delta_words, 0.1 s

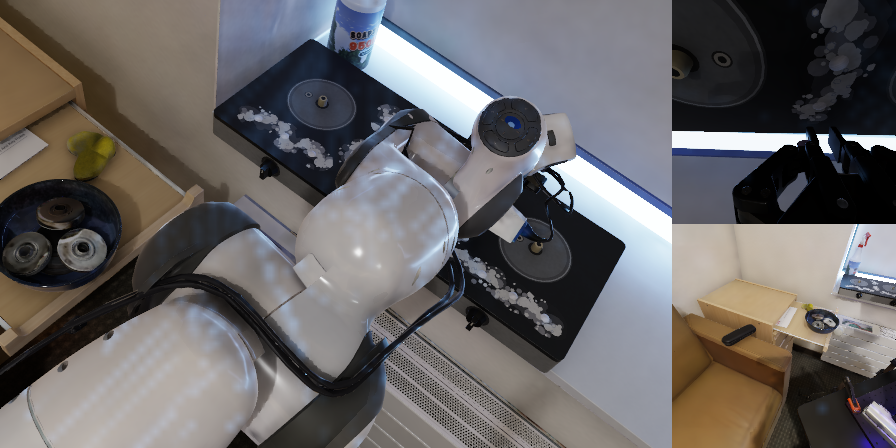R 417 767 663, 37 78 50, -81 0 59, 22. Camera 885, 15 82 56, 98 -18 0

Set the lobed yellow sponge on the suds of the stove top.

R left 52 up 44 away 1 tipnear 1 ccw 3 open 41
